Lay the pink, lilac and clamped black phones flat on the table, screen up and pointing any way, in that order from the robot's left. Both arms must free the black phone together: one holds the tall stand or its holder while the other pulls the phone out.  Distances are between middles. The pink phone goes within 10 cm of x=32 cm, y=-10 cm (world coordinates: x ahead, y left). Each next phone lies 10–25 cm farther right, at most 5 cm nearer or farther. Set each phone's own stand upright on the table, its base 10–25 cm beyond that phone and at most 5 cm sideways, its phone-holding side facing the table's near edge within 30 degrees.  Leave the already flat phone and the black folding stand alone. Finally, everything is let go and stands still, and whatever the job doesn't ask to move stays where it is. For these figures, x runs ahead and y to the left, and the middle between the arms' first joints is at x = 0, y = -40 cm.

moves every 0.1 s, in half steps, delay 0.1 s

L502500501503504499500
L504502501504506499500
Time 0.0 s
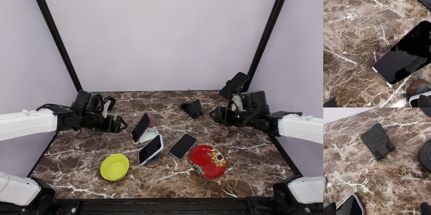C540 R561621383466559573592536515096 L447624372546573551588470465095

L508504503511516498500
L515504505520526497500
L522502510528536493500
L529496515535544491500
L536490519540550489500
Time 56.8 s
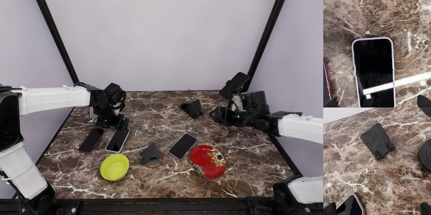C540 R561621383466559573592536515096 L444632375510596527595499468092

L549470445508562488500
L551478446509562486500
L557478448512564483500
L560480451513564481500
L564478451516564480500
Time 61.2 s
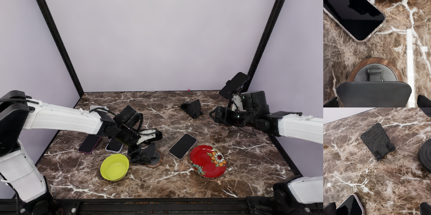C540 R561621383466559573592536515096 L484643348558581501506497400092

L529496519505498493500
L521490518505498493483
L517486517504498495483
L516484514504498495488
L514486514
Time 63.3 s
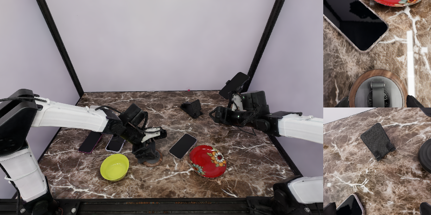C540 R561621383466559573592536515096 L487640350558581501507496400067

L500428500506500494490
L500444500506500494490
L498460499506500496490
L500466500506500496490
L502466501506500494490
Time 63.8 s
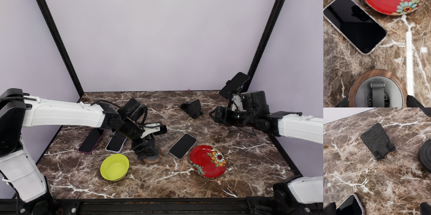C540 R561621383466559573592536515096 L487635350558581501507496400067

L503464503507500492490
L505462504507502492490
L505466504507500492490
L505474504506502494490
L503488503
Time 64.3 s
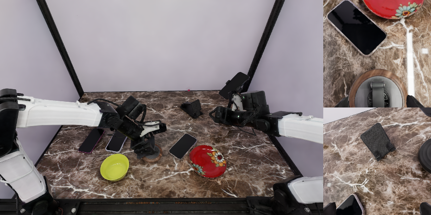C540 R561621383466559573592536515096 L487631350560580503507498400067

hold
L502504501
L502504501
L502504501
L502504501
L502504501
L502504501
L502504501
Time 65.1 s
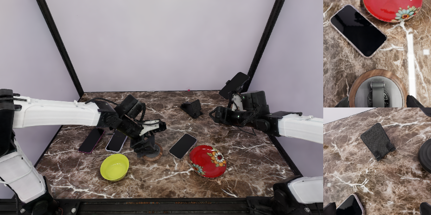C540 R561621383466559573592536515096 L487630350561579503507499400067

L502504501
hold
L496504511500494500490
L489504519499490502490
L473504541497478501490
L459504560497468501490
L443502582497456501490
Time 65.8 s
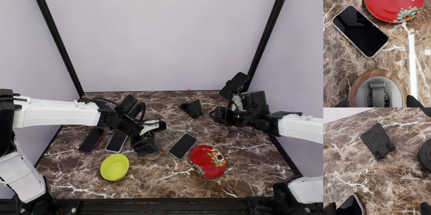C540 R561621383466559573592536515096 L486630353561579506511500401067

L436500590497452501490
L443500577497456501490
L442500573496456499490
L443496575498454499490
L447496570499456497490
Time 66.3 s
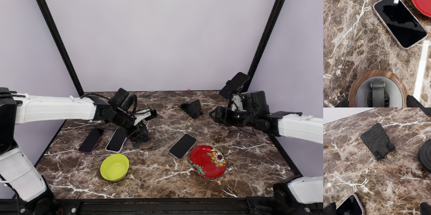C540 R561621383466559573592536515096 L476630368557580521535500406067

L443494577498454499490
L442494579499454497490
L447494577499456497490
L444494584499454497490
L446496587498452499490
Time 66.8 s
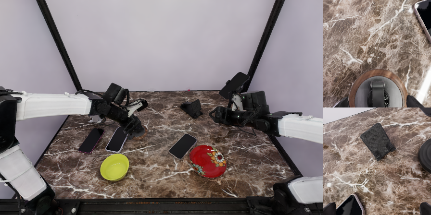C540 R561621383466559573592536515096 L467629381550579534556500417067

L449500582498456499490
L444502584498452499490
L441504583498452499490
L445504578498454499490
L441504583500452500490
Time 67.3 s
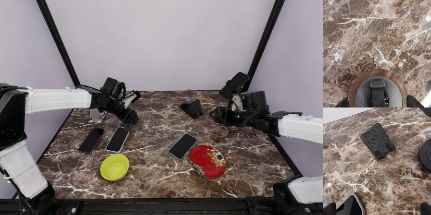C540 R561621383466559573592536515096 L458629395540580545574500433067

L438504584500450500490
L442504579500454500490
L436508583498452499490
L434512583498450499490
L437514575498452499490
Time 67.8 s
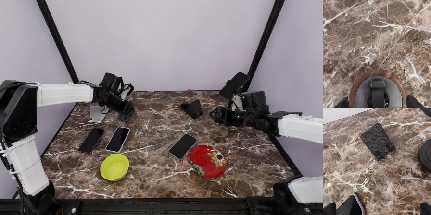C540 R561621383466559573592536515096 L451629407530579553587500450067

L433522574497452501490
L432528571497450501490
L436526566497454501490
L440534555497458501490
L447538542497464501490
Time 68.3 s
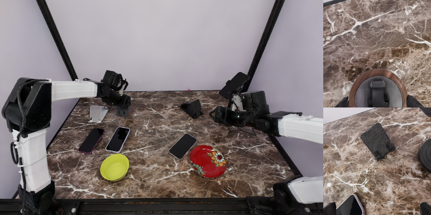C540 R561621383466559573592536515096 L443632421518579559596500471067

L454538534497468501490
L461530531500474500490
L469524527503478499490
L472518524504482499490
L475516521506486500490
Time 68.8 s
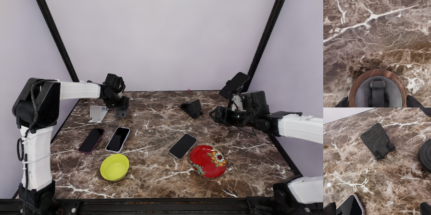C540 R561621383466559573592536515096 L439639425510581558598500483067

L477520517504486501490
L476524515502488501490
L473530510501488503490
L473532510499488502490
L473526505499488502490
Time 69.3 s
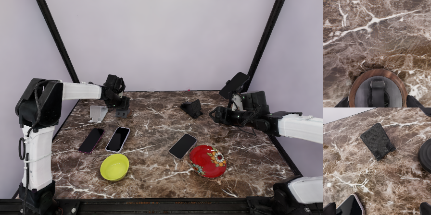C540 R561621383466559573592536515096 L439640427510579560599499484067

L473524503499488502490
L474522501499488502490
L473522499499488504490
L473524499497488503490
L472524496497490503490
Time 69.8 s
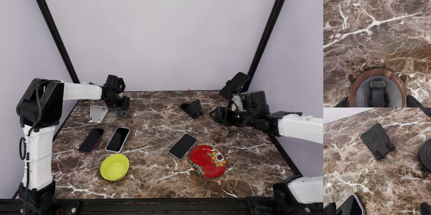C540 R561621383466559573592536515096 L439640428510578561599499485067

L476524496495490502490
L480520495497494503490
L491512497
L499504497
L500504494
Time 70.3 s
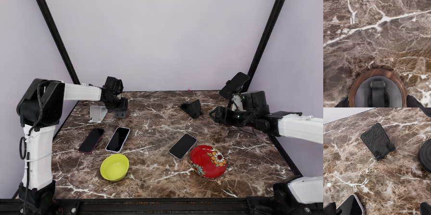C540 R561621383466559573592536515096 L436643428507579561599500489067

L500504494
L500504494
L500504494
L500504494
L500504494
L500504494
L500504494
L500504494
R501498503501504498500 L498504495497500501517
R502496505501508498500 L498504495497500501517
R503488514502518494500 L496496492497500501516
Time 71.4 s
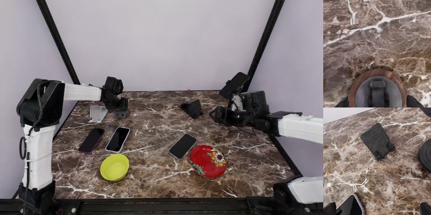C540 R561621383466559573592535514096 L435644428506579561599501490081

R505482521503528492500 L503480492
R506472530504542489500 L503452491
R512466536505552487500 L504426484
R522466540505560485500 L505398480504504495500
R528468540506564483500 L510378478509508493500
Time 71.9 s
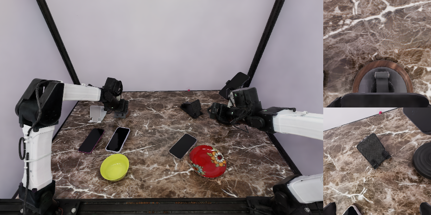C540 R559617388482558579595530499096 L434642424504582558599502490082

R533470537506568483500 L519386477515518488500
R535470534505568480500 L528406476519526483500
R538468531505568480500 L538442471520538480500
R540468529505568480500 L545466474521548476500
R542470526506568479500 L557474484527554471500
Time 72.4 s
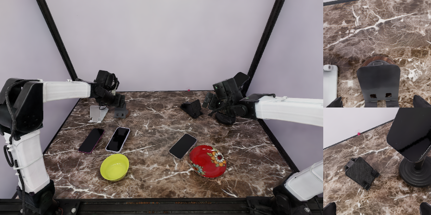C540 R560611396514556582592522469096 L435631417515578561598499478082

R543472522506568477500 L557468495532556469500
R545474518506568477500 L559458502537556467500
R545474516505568474500 L561450503540558465500
R548474513505566474500 L563448501543560464500
R550476509504566472500 L565448498543562464500
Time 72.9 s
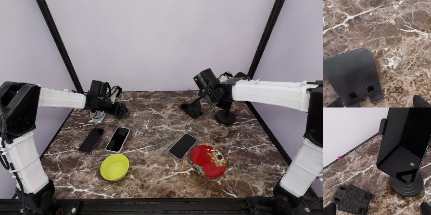C540 R563606405546551573577518439096 L441636412541569560587489453082

R557482506502560471500 L563450495543562462473
R566486507502556471500 L562454493543562464473
R578496507499546472500 L561464490541562464482
R586500509499536472500 L558480487537562467500
R574496501498526476500 L546484489528550474500
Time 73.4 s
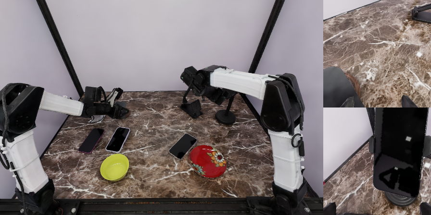C540 R569606411568546557557515419096 L448634410567550555568487428056

R551488495499514478500 L544484484528550474500
R526482492500508483500 L545480480531552473500
R514482490500504483500 L538480484525544477500
R514484490500504483500 L533490480523544478500
R514484490500504483500 L531486479523542478500
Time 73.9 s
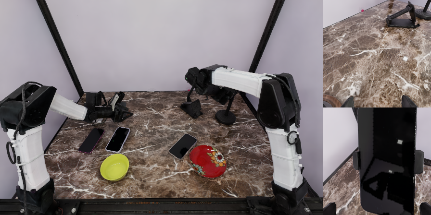C540 R574606412572544553553514416096 L453637408582537543550489414056

R512488491499502485500 L530484481525542477500
R506492494498502489500 L524484485519536481500
R503496497498500493500 L522480487519534481500
L521474488521532482500
L522474491522534480500
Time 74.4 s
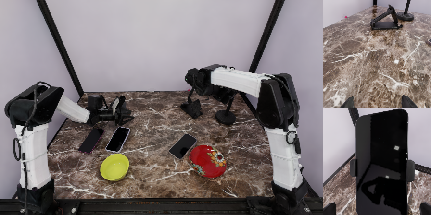C540 R576604411576539552552510415096 L456638405590528533536491407056

L522478493522536480500
L518476496521530484500
L513472498517524487500
L509468499515518488500
L508470503512516490500
